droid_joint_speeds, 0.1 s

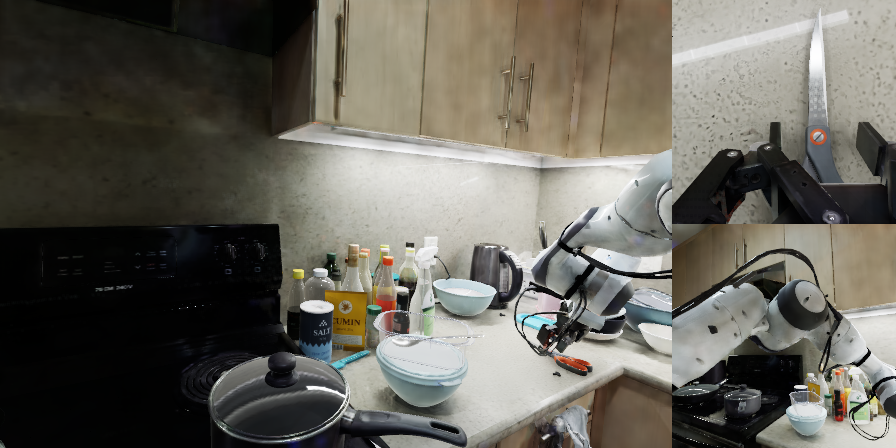R joints -14 53 -23 -86 59 152 122, 667 -430 17, 43 -10 -90, -24 -97 0, 59. Camera 185 519 432, 88 -47 -10, -47 -88 4

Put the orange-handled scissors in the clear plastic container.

[-0.02, 0.04, 0.02, 0.05, 0.01, 0.02, 0.00, 0.34]
